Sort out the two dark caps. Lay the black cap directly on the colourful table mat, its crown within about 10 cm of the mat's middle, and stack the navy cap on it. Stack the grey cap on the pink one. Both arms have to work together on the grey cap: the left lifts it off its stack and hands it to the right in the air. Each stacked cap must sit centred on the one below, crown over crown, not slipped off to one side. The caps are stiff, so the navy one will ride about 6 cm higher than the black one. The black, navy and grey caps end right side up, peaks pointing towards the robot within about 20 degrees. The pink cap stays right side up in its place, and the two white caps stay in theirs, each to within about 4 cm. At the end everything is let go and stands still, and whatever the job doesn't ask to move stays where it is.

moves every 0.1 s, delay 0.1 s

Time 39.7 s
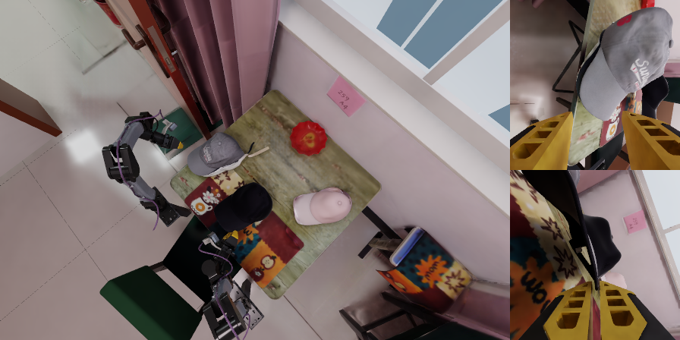C576 R476782252547509588543411485006 L406790354578561485555422470051

R501541488482500493509 L499521481480498481500
R501550487475499489500 L504519482482497483500
R500555486471498487507 L513509483487498487500
R499555487470498486505 L519501485489497490500
R500544489477498489500 L517495489492497492500
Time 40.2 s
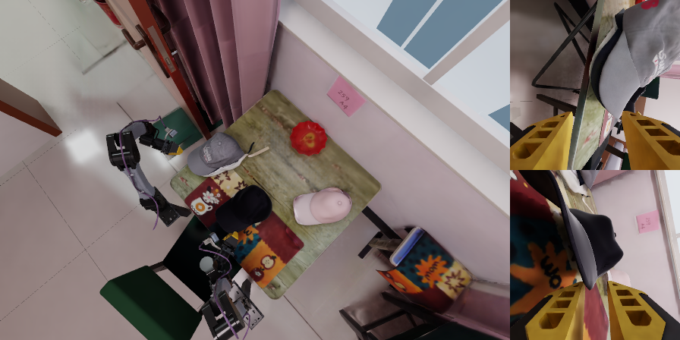C576 R475791251547520586538408500021 L404802350586546477543411484051

R499539484480499491505 L514494493494497494500
R498537479481499491505 L512493494494497495500
R498531480484499492500 L509492494493497495500
R501524479488501493500 L508491494493497495500
R504518479491503494500 L507491494493497496500
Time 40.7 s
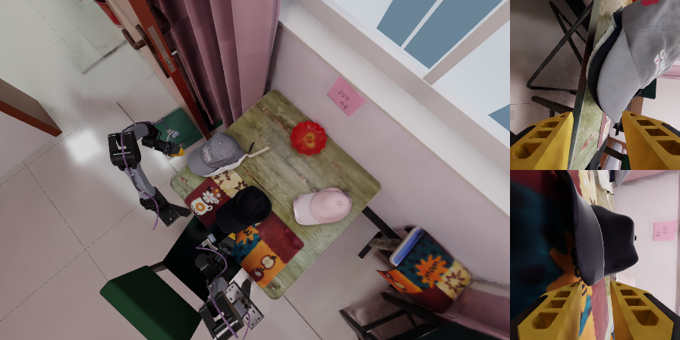C576 R471799248544531584532407518027 L406803349587544477541410484051

R504514479493503495500 L507491494493498496500
R506510480495504495500 L507491494493498496500
R508508481496505495500 L506491494494498496500
R509508481496505494505 L504493494494498497500
R509508482497505494505 L502494495495499498500
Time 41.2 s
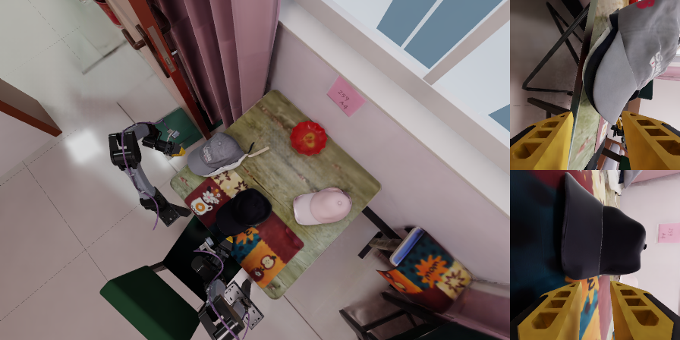C576 R468801244543534584532408522028 L408802349588541478539409486051

R510507482497504494500 L501495497496500499500
R511507485497504493500 L500497498
R512506488497504493500
R513506489497504493500
R512506490497504493500
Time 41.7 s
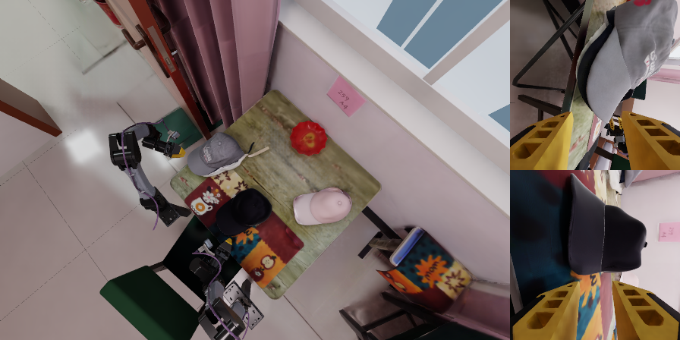C576 R467801242543535583533408522031 L408800347589539477538408492051

R512505490497504493500 L500501502
R512505491498504494500 L500501502
R510505492498503494500 L500501502
R508504494498502496500 L499501502
R506505495498501496500 L499501502
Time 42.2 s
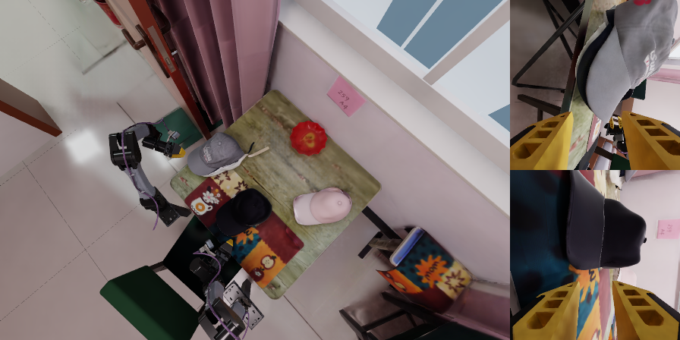C576 R469801241546534582530407521031 L408800347589539476538408492051

R504505496498500497500 L499501502
R503504497
R502505497
R502504498
R501503499
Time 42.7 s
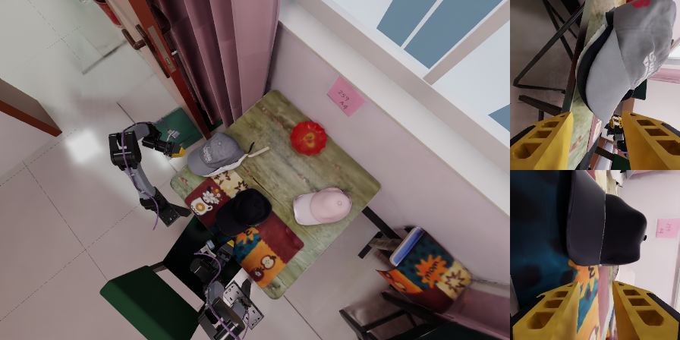C576 R470802240548534581528407522031 L408800348589539477538408491051

hold
hold
R499499501
R498499501
R499499501
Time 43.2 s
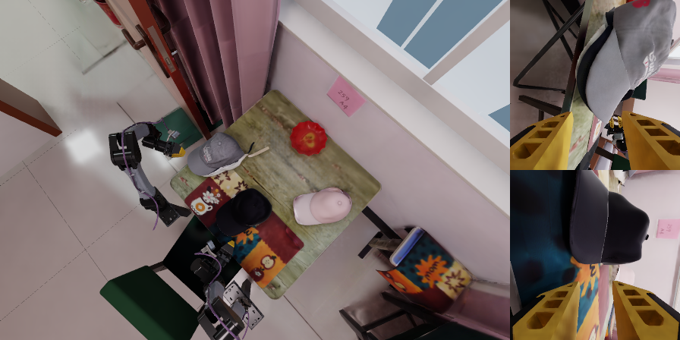C576 R470803240548534581527407523031 L408800348589539477538408491051

hold
hold
hold
hold
L502502498
